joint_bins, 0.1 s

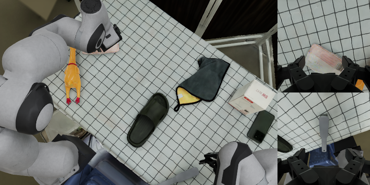R joints 17 -5 -25 -141 10 106 -28, 335 -252 176, -46 26 -85, -49 -87 0, 85. L joints 34 12 -16 -132 1 144 76, 507 408 118, 3 -4 -100, -97 23 -4, 80. Camera 243 7 1237, 16 13 -98, 64 -77 0

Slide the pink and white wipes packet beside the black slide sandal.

128 128 128 128 128 128 128 254 132 139 129 142 134 124 154 240
